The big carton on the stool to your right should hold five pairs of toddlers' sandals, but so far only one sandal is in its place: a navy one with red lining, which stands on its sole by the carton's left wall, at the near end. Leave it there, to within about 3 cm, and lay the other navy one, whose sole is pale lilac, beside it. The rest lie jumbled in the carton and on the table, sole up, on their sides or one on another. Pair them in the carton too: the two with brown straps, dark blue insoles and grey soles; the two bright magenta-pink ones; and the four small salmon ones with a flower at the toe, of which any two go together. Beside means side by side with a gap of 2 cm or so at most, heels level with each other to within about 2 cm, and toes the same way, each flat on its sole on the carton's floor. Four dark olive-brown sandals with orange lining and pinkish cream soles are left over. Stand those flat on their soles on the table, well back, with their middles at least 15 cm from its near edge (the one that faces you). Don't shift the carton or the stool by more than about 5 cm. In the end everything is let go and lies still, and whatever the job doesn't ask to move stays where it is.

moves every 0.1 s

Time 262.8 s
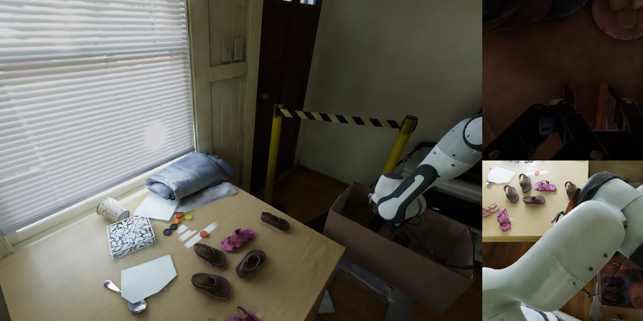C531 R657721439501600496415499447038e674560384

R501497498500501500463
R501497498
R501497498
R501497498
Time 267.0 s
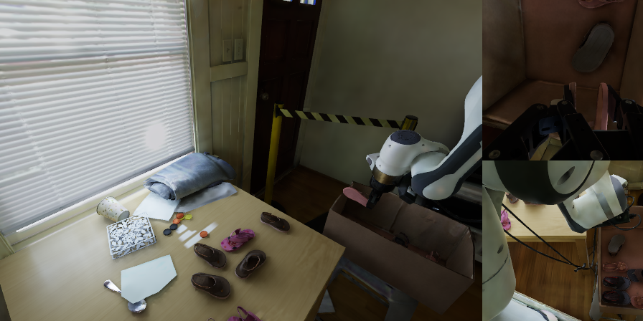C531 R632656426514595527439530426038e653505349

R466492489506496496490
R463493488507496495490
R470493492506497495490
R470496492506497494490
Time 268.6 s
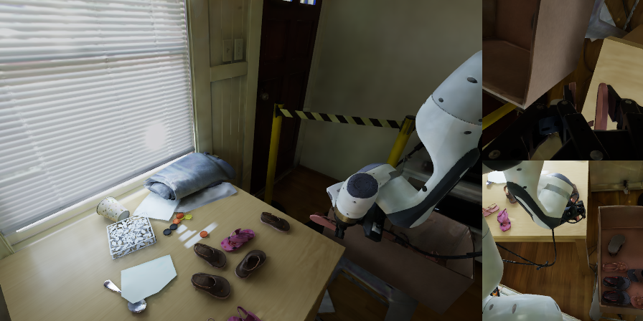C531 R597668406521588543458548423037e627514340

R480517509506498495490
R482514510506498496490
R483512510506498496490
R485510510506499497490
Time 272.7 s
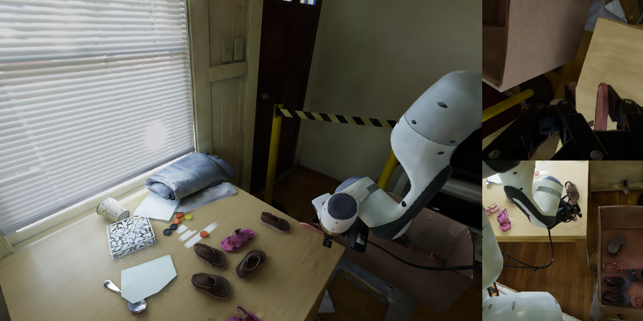C531 R590676407525583550464556425037e618523339

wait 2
R499509500
R499518500
R499525500
R498530501
R496532502
R493528504
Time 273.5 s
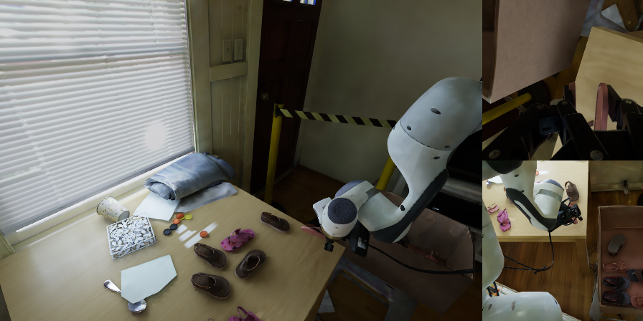C531 R592680406527583549465555425037e616525340

R491526505502500503490
R491523506502499503490
R491521506502499503490
R491517506502499502490
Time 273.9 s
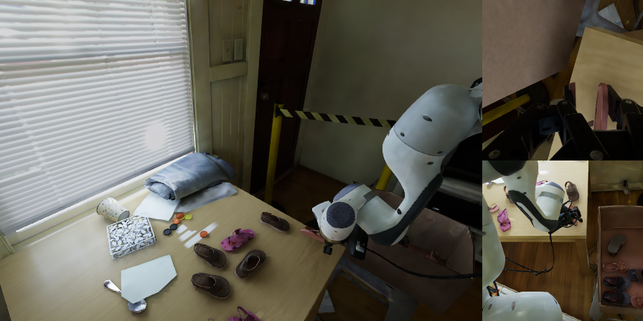C531 R591684406526583548464555425037e615528341

R491514506502499502490
R491512505502499502490
R492511505
R493510506502499502526
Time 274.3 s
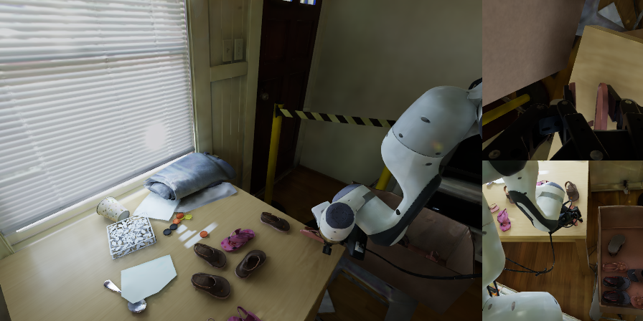C531 R591684406526583549464555425037e614529341

R494509507502499502526
R496507508501499501526
R498505509501499501519
R497505507501499501510
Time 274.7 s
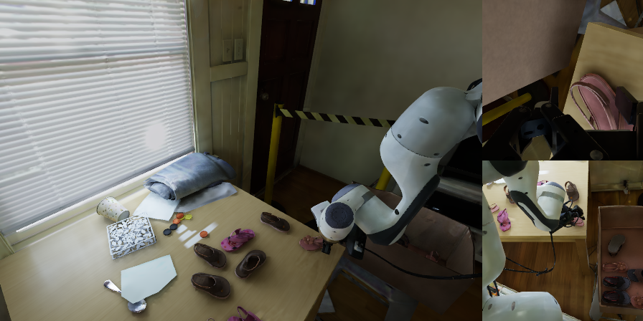C531 R591685407526583549463556426063e614530341

R497506506
R497506504
R496507503
R497507503
R496507503
R497506503
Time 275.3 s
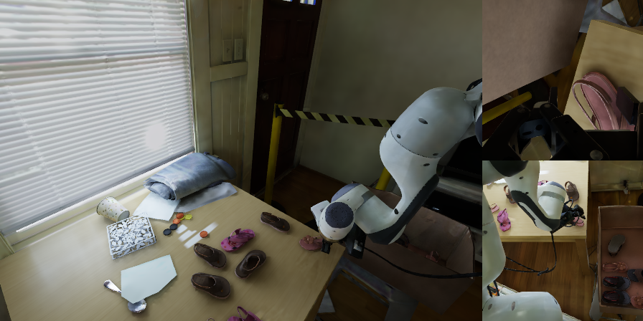C531 R591685408525583550464556425064e614530342

R498505502
R499504501
hold
hold
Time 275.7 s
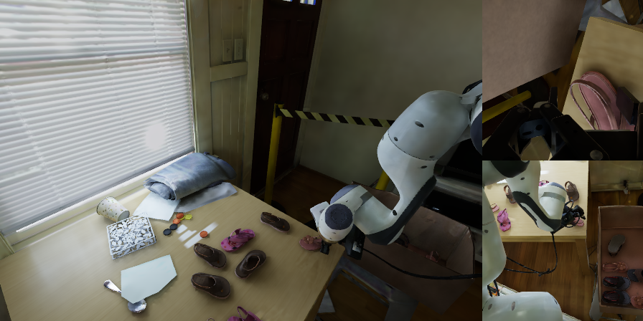C531 R590686409525583550464556425064e613531342

hold
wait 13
R498489495
R496479491
R494463484
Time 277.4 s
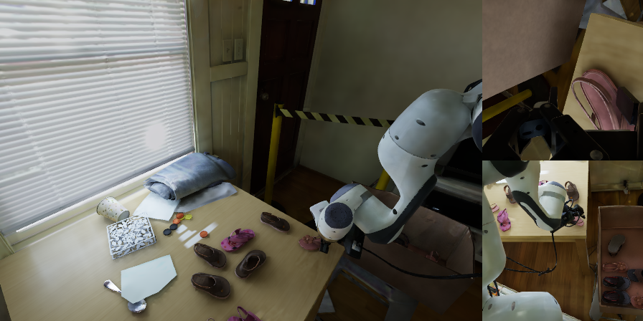C531 R589684409524583550463556426064e614530341

R495450477
R507442479496502502525
R521438484493505504525
R537446494491507505522
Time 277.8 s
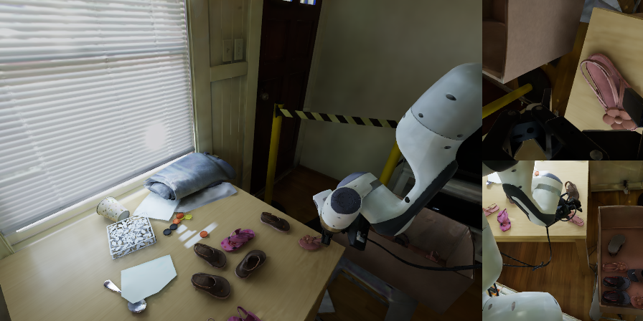C531 R588670407520585549459552425079e622519339

R546457501489507506513
R549467505488507508505
R539479501490505506500
R537485502490506507500
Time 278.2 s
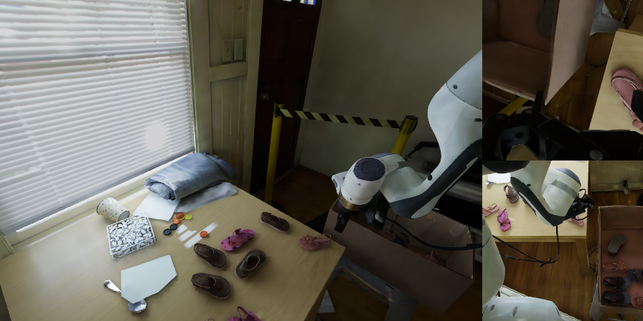C531 R601661411517590540450542424088e635509341

R536489503489506508500
R534491504488507508500
R538493508487507509500
R541493510487508509500
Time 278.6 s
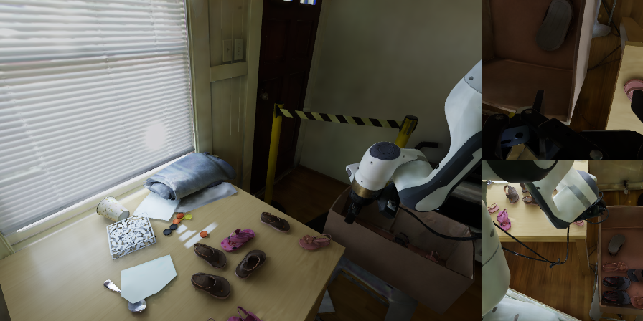C531 R611659415511595528441529425088e645507346

R542494511487508509500
R530495505490505507500
R529498505490505507500
R529500505489506508500
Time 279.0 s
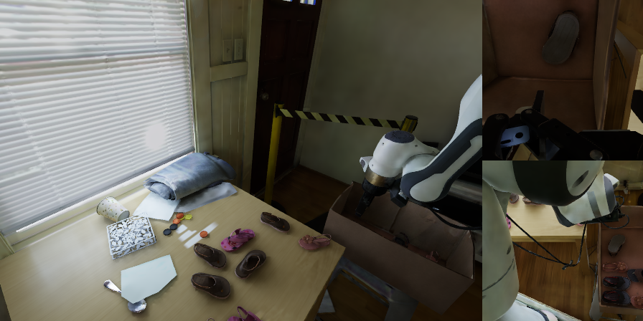C531 R623658421505598518433517428088e656506351

R534502507487507508500
R528502504489505506500
R529509505487506506500
R527515507484508507500
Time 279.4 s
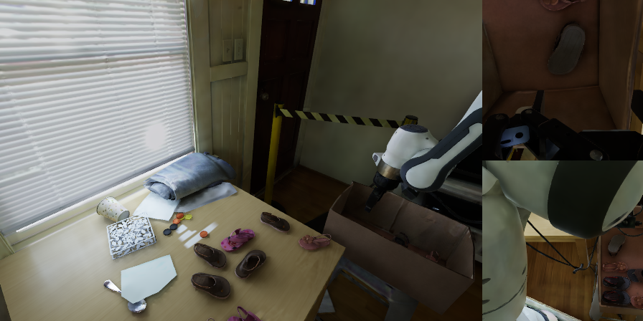C531 R634658424499600509427505432088e667506354

R520516506484507507500
R517527509483507508500
R513537508483508508500
R509544507482508509500
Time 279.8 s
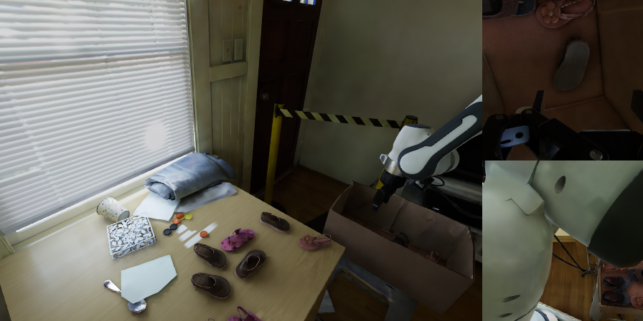C531 R643663427494600497421493439088e676511360

R501551505482508509500
R494552503483508509500
R489550501485507508500
R486540500487505507500
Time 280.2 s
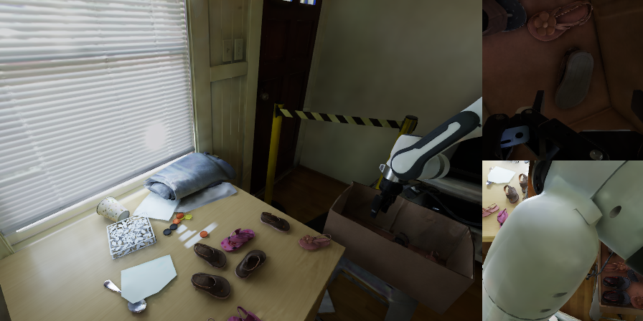C531 R646676428488598485417482448088e681522369

R486533499489504506500
R487527499490503506500
R488522498491503505500
R489520497491502505500
